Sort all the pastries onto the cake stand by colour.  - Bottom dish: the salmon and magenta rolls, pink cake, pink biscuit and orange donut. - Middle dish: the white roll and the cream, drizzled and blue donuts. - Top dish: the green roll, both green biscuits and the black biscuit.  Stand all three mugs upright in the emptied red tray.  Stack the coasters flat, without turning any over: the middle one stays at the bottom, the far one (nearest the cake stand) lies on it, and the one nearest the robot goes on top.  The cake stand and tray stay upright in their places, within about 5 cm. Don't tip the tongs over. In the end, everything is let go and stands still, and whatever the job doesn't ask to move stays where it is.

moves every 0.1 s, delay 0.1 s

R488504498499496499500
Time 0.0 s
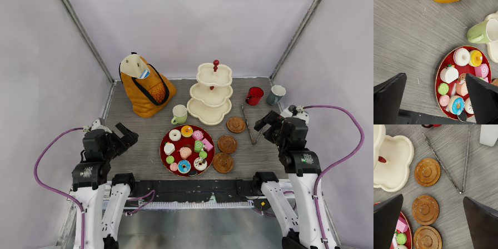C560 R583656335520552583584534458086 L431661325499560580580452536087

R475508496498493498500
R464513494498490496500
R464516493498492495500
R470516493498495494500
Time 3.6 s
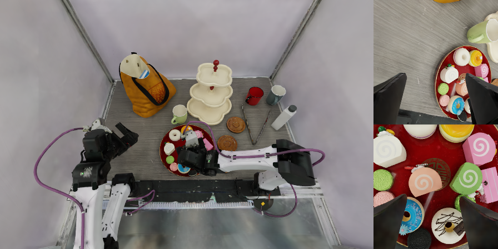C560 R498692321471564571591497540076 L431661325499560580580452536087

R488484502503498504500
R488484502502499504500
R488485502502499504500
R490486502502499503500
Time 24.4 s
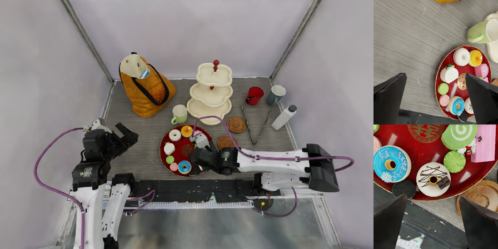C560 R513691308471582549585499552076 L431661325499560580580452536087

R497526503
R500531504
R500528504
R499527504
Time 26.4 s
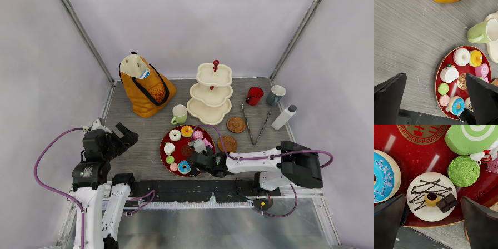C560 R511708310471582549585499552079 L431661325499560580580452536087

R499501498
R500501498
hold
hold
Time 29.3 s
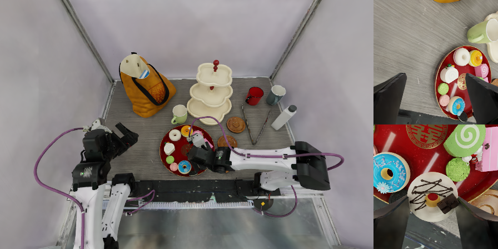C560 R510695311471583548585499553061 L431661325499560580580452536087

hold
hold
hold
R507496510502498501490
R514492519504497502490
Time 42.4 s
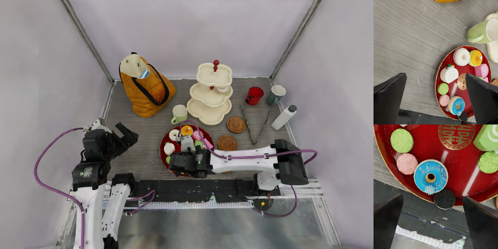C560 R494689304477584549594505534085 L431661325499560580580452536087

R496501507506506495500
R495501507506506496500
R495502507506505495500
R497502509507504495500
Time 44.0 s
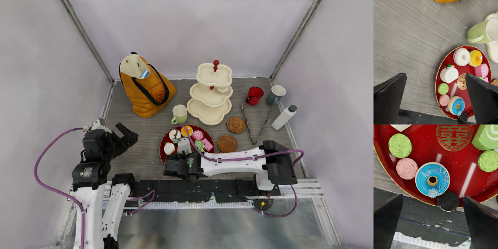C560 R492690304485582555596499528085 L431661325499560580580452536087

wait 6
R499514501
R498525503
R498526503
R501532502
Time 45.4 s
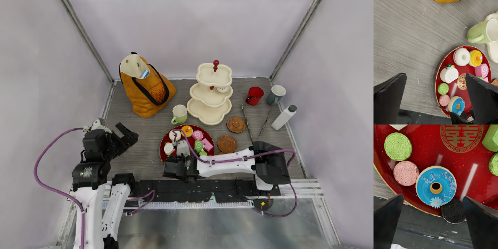C560 R490699305484582555596500527085 L431661325499560580580452536087

R503518502
R503517502
R505518502
R506519503499498498500
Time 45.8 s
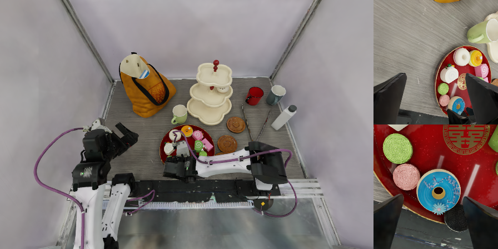C560 R489702305483581556596501527085 L431661325499560580580452536087

R507519502499498498500
R507518502499498498500
R507515501499498498500
R506512500499498498500
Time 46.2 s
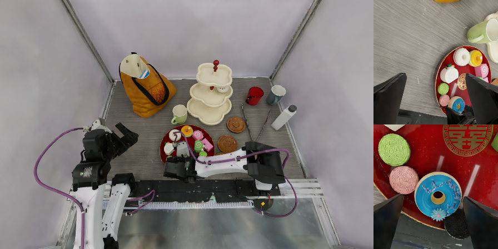C560 R489705306483581556596501527085 L431661325499560580580452536087

R507510500499498498500
R507510500499499497500
R508510500499499497500
R508510500499499497500
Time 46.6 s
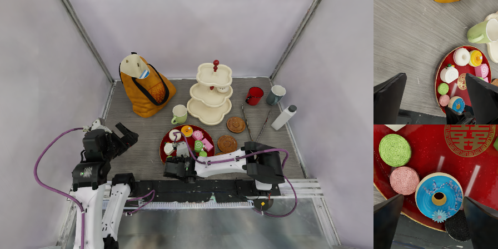C560 R489706306483581556596502527085 L431661325499560580580452536087

R507508500
R505505500
R501502499
hold
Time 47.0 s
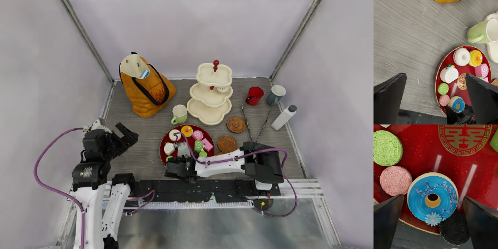C560 R491708306485582556596499528085 L431661325499560580580452536087

hold
hold
hold
hold
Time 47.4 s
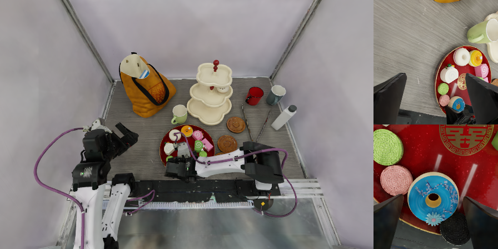C560 R491708306484582555596500528085 L431661325499560580580452536087

R500499500500500500467
R500499500500500500467
R500499500500500500476
R500499500500500500491
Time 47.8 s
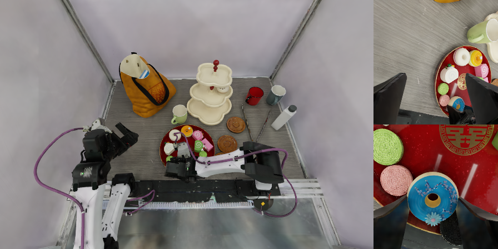C560 R491708306484582555596500528063 L431661325499560580580452536087

R500499500500500500491
R500499500500500500491
R500494502
R500488504
R501478507
R500467511
R498456513
R495448514500499503490
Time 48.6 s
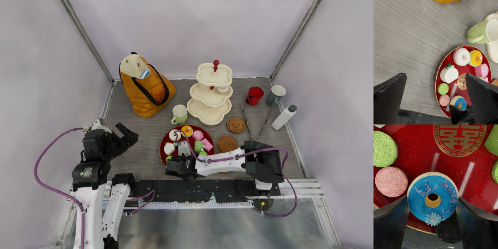C560 R492706308487583554596497528063 L431661325499560580580452536087

R495457510501499504490
R497470505
R499482502
R498487500
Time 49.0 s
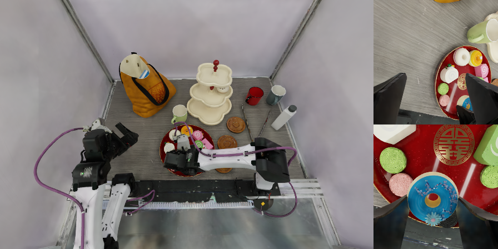C560 R492698311485583555596498528063 L431661325499560580580452536087

R496486501
R495486501
R495486501500500503490
R495487501500500503490
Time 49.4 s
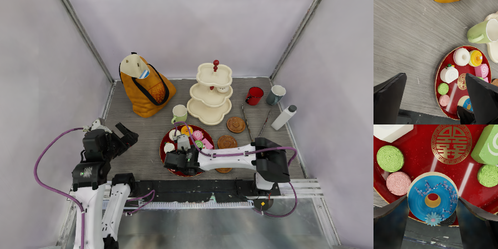C560 R492697311486583554596497529063 L431661325499560580580452536087

R497492501
R499497501
hold
R501502500
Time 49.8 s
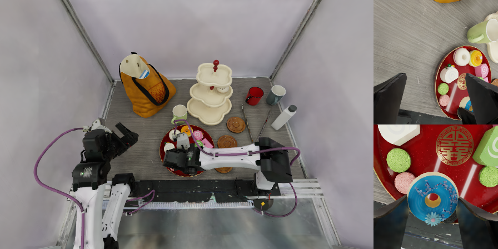C560 R491694311484582554596500529063 L431661325499560580580452536087

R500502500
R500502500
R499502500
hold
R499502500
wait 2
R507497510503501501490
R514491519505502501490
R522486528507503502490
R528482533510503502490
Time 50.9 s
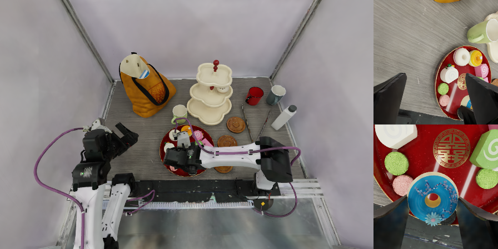C560 R492693313484582555596500527063 L431661325499560580580452536087

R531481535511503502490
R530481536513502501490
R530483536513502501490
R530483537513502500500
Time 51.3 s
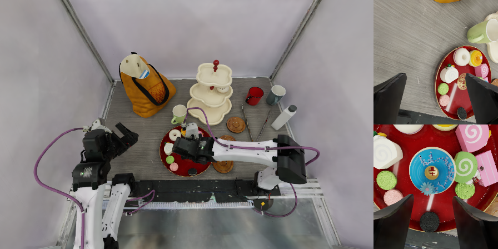C560 R500686323483577561597502524054 L431661325499560580580452536087

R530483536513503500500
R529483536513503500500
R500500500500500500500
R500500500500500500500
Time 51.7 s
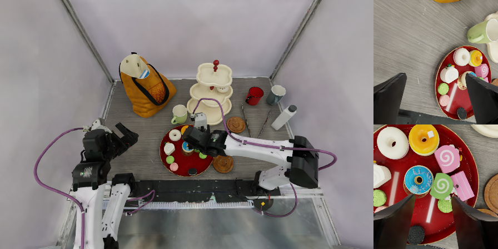C560 R508680334484571568598502520052 L431661325499560580580452536087

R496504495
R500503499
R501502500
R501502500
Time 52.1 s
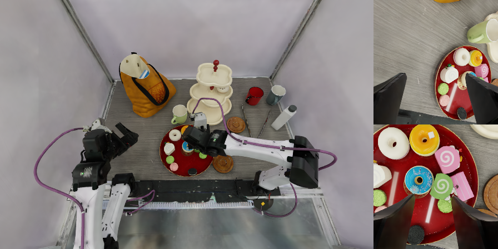C560 R507680333483572568598502522052 L431661325499560580580452536087

R501502500500501500534
R501502500500501500534
R501502500500501500525
R501502500
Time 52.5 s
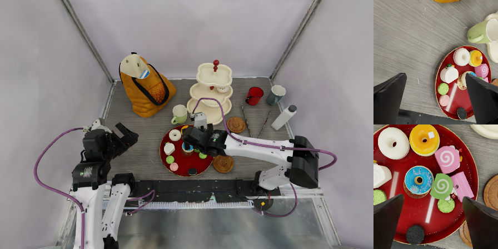C560 R507680333483572568598502522085 L431661325499560580580452536087

R501502500
R501502500
R501502500
R499504500499493499500
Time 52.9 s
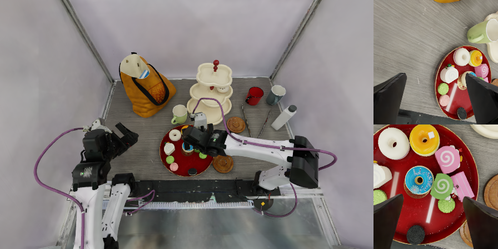C560 R507680333483572568598502521086 L431661325499560580580452536087

R497507500498486499500
R494509500497478498500
R491509499497472498500
R487506498498468499500
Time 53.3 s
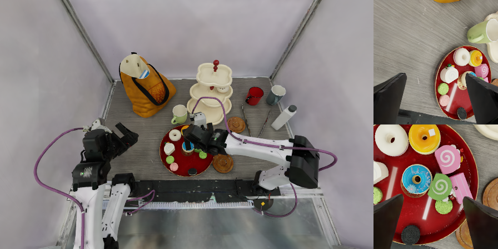C560 R507683333480574564596501529086 L431661325499560580580452536087

R484504497499466500500
R484504496499464500500
R483504496499464500500
R483504497499464499500
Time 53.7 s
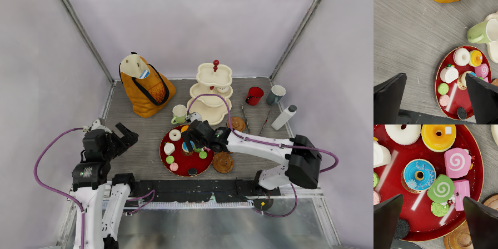C560 R505686334466577554585500553086 L431661325499560580580452536087

R484505496499464499500
R484508495499463498500
R483509496499463498500
R481507497500464499500
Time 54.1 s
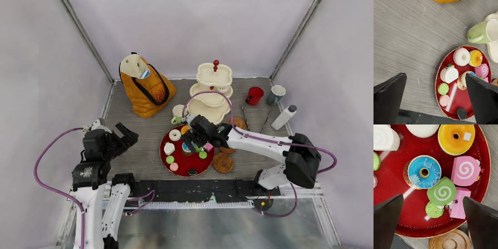C560 R504688333455580540567500574086 L431661325499560580580452536087

R480503498501465500500
R481497499502472502500
R482496499501472502500
R484499498501472501500
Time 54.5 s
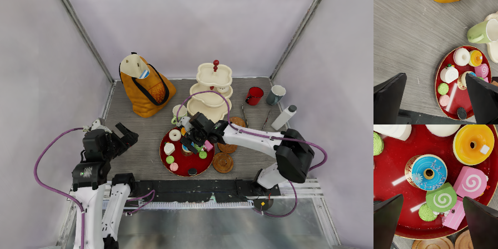C560 R502691333450582526546500589086 L431661325499560580580452536087

R486499499500475500500
R489499497500481501500
R492497496500487501500
R493495496500491502500
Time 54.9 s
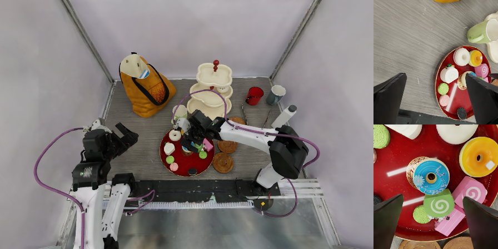C560 R500693334447583517530499595086 L431661325499560580580452536087

R493495498500493503500
R492494498500494503500
R492495499500495503500
R495497500500497502500
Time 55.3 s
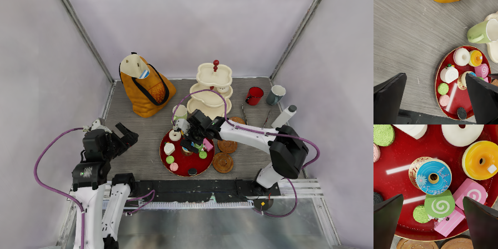C560 R499692333446583515525499597086 L431661325499560580580452536087

R497500499
hold
hold
hold
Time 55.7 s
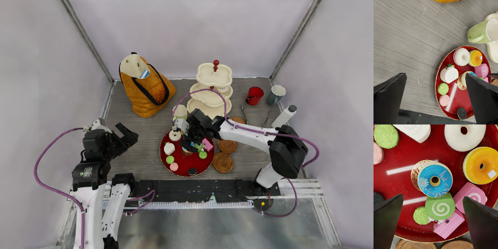C560 R498691333444582513522500597086 L431661325499560580580452536087

hold
R498513502500497500500
R497525503500494500500
R497525503500493500500
R498528501501494500500
R499526499501496500500
R498525498501497500500
